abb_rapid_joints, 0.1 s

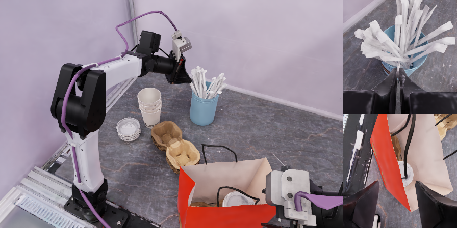R joints 50 54 79 -70 -29 -48, 86 -104 316, 2 78 -63, 93 21 29, 55. L joints 2 106 84 -11 48 21, 493 203 213, 58 -73 -36, -76 -65 9, 4. Camera -119 -2 733, 61 27 -74, 41 -91 0
T_ROB_R: MoveAbsJ [50.1,54.3,78.8,-70.3,-28.8,-47.6], vmax, fine, tool0;
T_ROB_R: g_MoveTo 55.2;
T_ROB_L: MoveAbsJ [2.0,106.4,84.4,-11.3,48.1,20.7], vmax, fine, tool0;
T_ROB_L: g_MoveTo 3.8;

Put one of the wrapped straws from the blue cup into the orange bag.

T_ROB_R: MoveAbsJ [48.4,54.6,81.1,-75.1,-29.4,-49.3], vmax, fine, tool0;
T_ROB_R: g_MoveTo 56.2;
T_ROB_L: MoveAbsJ [2.7,105.5,86.8,-15.1,48.7,21.4], vmax, fine, tool0;
T_ROB_L: g_MoveTo 1.1;
